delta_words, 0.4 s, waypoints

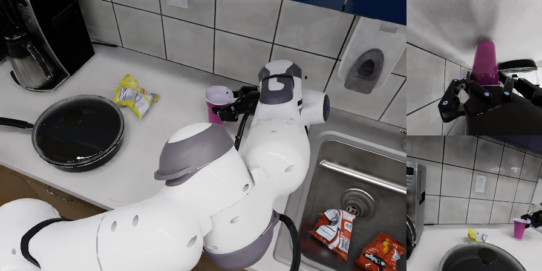R 56 773 712, -72 48 49, -57 -1 -82, 81. Camera 873, 0 80 60, 100 0 0

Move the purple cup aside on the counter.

R right 1 down 19 away 1 cw 1 open 6
